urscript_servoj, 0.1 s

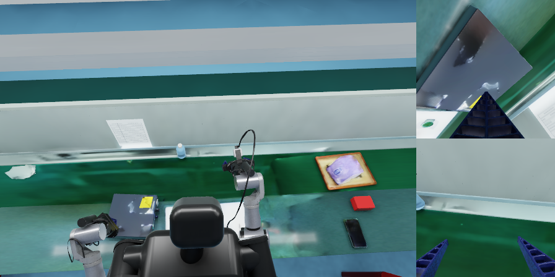R joints -27 -11 -8 -115 -13 81 -93, 533 -225 218, 79 11 -60, 15 -99 1, 103. L joints 17 25 40 -136 51 96 -29, 249 406 146, 42 0 -91, 71 62 33, 0. Camera -139 -49 1429, 56 -2 -83, -5 -100 0
servoj([-0.4754, -0.1844, -0.1437, -2.0032, -0.2355, 1.4140, -1.6194]) # right
rq_move(0) # right
servoj([0.2989, 0.4286, 0.6899, -2.3673, 0.8876, 1.6815, -0.5014]) # left
rq_move(255) # left

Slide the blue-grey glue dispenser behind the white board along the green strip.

servoj([0.3280, 0.4527, 0.6833, -2.3533, 0.8754, 1.6963, -0.6541]) # left
